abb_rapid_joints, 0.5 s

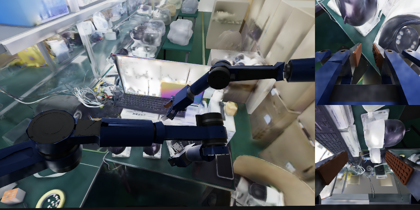R joints -3 55 -89 -76 -38 -16, 510 -39 265, 13 56 -81, -97 23 -1, 73. L joints -4 131 -26 108 -84 57, 334 -81 165, 39 21 -89, 60 -80 7, 24. Torso joints 168. Base. Camera 22 -2 803, 71 -1 -70, -1 -100 0
T_ROB_R: MoveAbsJ [-2.6,54.7,-88.5,-75.7,-37.8,-16.3], vmax, fine, tool0;
T_ROB_R: g_MoveTo 73.1;
T_ROB_L: MoveAbsJ [-4.3,131.0,-25.5,108.4,-84.4,56.8], vmax, fine, tool0;
T_ROB_L: g_MoveTo 24.4;
Set_torso [168.4];
Set_base [0.0,0.0,0.0];

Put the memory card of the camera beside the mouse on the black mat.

T_ROB_R: g_MoveTo 75.4;
T_ROB_L: g_MoveTo 23.6;
Set_base [-0.5,-7.5,-2.8];
